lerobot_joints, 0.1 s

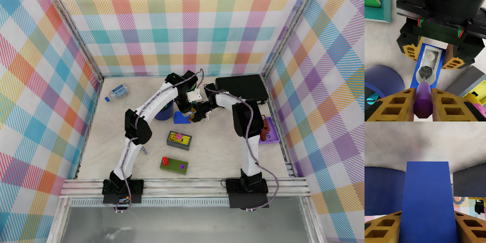R joints 19 125 88 -39 -55 107, 377 -29 81, -13 82 -56, -99 -16 0, 40. L joints -40 132 135 -82 1 26, 372 -7 162, 13 -14 -98, -91 -40 -7, 15. Camera -172 1 967, 50 1 -87, -1 -100 -1
{"right_j1.pos": 19.1, "right_j2.pos": 124.8, "right_j3.pos": 88.1, "right_j4.pos": -39.3, "right_j5.pos": -55.0, "right_j6.pos": 106.6, "right_grip.pos": 43, "left_j1.pos": -40.1, "left_j2.pos": 131.9, "left_j3.pos": 135.5, "left_j4.pos": -81.9, "left_j5.pos": 0.8, "left_j6.pos": 26.4, "left_grip.pos": 16}

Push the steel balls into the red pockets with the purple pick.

{"right_j1.pos": 19.4, "right_j2.pos": 125.3, "right_j3.pos": 88.1, "right_j4.pos": -38.9, "right_j5.pos": -57.4, "right_j6.pos": 106.7, "right_grip.pos": 0, "left_j1.pos": -40.3, "left_j2.pos": 132.9, "left_j3.pos": 135.2, "left_j4.pos": -82.0, "left_j5.pos": -0.2, "left_j6.pos": 25.8, "left_grip.pos": 0}
